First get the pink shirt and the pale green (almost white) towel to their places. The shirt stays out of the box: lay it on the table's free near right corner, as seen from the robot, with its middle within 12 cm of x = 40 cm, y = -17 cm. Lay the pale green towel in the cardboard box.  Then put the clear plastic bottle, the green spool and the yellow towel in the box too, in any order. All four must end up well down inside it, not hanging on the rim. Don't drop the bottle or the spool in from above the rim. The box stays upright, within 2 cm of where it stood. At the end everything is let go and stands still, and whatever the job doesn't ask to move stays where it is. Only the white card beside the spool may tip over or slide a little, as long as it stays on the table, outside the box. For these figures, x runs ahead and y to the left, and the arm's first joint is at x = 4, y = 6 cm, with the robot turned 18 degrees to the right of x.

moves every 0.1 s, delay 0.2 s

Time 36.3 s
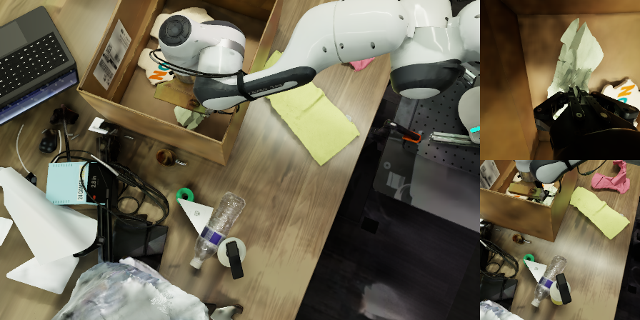C579 R474775357507600500406507533010e584674347

R502501500
R502500500
R503498500500500500540
R503495500500500500540
R503484500500500500540
R503471500500500500532
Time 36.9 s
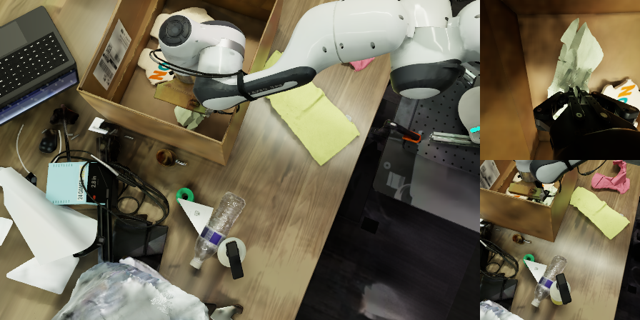C579 R474775357507600500406507533015e584673347

R504448500500500500522
R506430499500500500513
R508418499500493501500
R510414498500486503500
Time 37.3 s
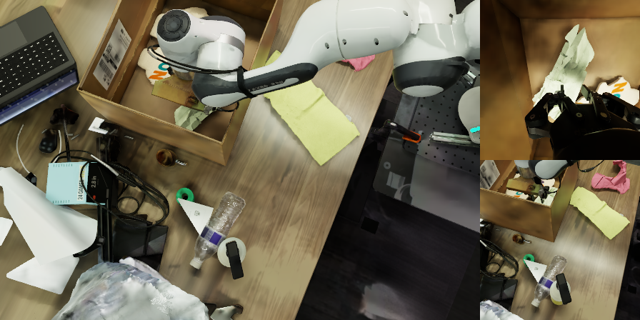C579 R473771357506600500406506533049e585671347

R513417492500479504500
R517422487501475504500
R521427478502473505500
R523431470502472506500
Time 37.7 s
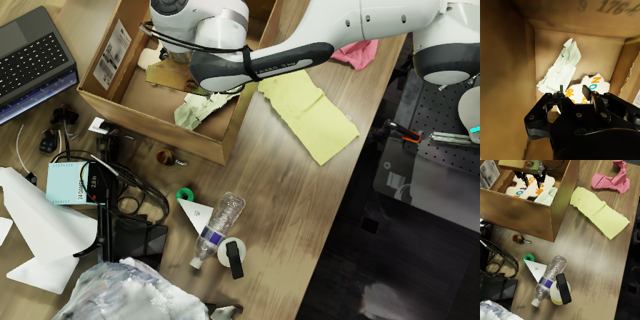C579 R471743357501600501402501522052e589653347

R525436460503472507500
R526439454503472507500
R529445448504473507500
R529449445504474507500
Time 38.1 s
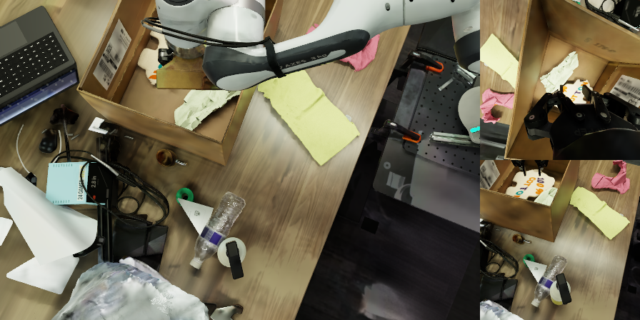C579 R474722348496600502400496496052e597636344

R530453443505474507500
R530456442505474508500
R529457442506474508500
R528457442506474508500
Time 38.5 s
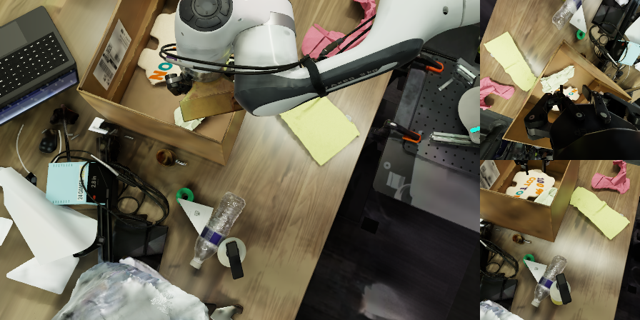C579 R480706330489599504405491470052e607623339

R527457443506474507500
R526457443506474507500
R524457444507474507500
R524457444507475507500
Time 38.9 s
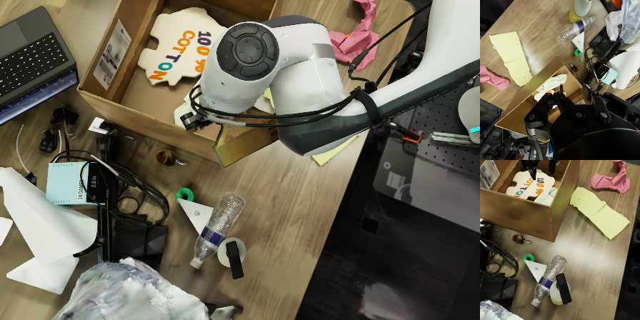C579 R488693311482598507416488447052e617615335

R518470463505482506500
R512484482503489503500
R507496499502494501500
R502502507501497501500
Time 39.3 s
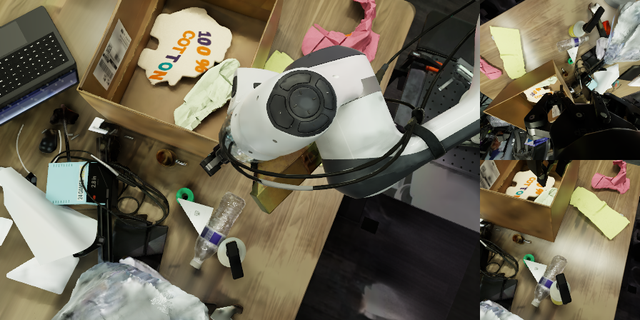C579 R493681294475596507429487431052e623610332

R501503507
R500501506
R500499504
R500498502
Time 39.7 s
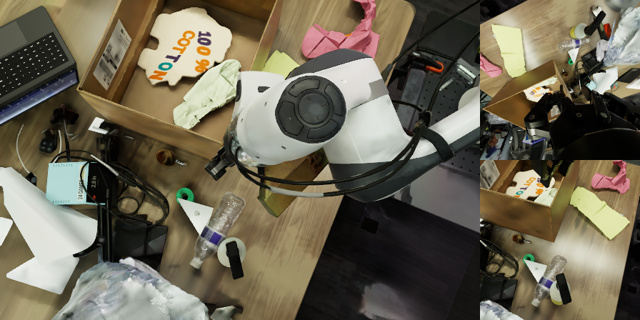C579 R495681294474596508432488428052e625609332

R500498500
hold
hold
hold
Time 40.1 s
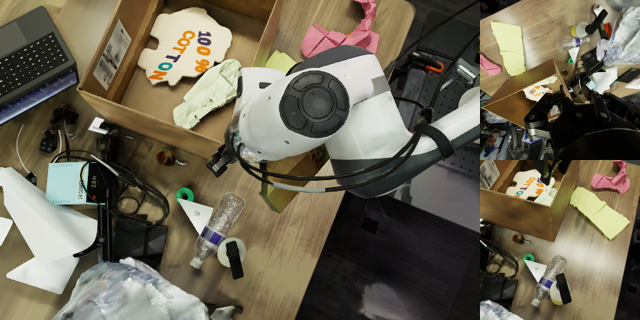C579 R495680295473596508433487427052e626609332

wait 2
R499502499500499499500e498502499
R498506497501496499500e496503498
R497513495502492499500e494504497
R495522491504487498500e491506495
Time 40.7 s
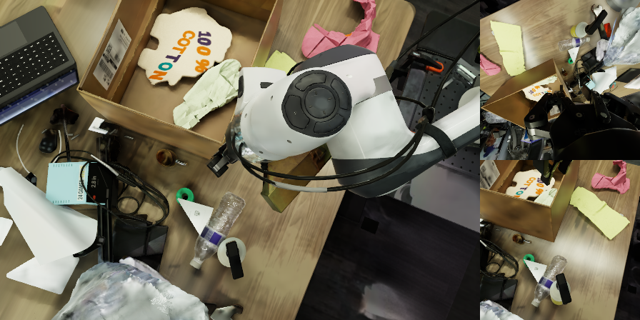C579 R495680295472596508433487427052e626609332

R493532487505482498500e487509493
R491541484507477498500e483512490
R490548482508472497500e481514488
R491553481510469497500e480516487
